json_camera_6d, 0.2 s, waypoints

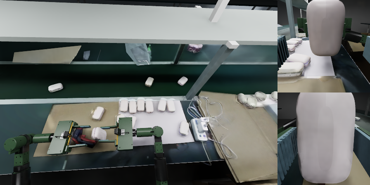R -181 211 551, -100 3 -7, -6 -82 57, 57. L -267 217 553, 100 -6 0, 5 82 -57, 82. Camera 745, 5 -57 -82
{"right": {"position": [-0.181, 0.211, 0.551], "rotation": [0.039, -0.571, -0.820, -0.061, -0.821, 0.568], "gripper": 0.057}, "left": {"position": [-0.267, 0.217, 0.553], "rotation": [-0.037, -0.571, -0.820, 0.051, 0.818, -0.573], "gripper": 0.082}}

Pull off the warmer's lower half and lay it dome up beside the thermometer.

{"right": {"position": [-0.181, 0.211, 0.551], "rotation": [0.038, -0.571, -0.820, -0.061, -0.821, 0.568], "gripper": 0.016}, "left": {"position": [-0.244, 0.215, 0.549], "rotation": [-0.032, -0.570, -0.821, 0.058, 0.819, -0.571], "gripper": 0.080}}
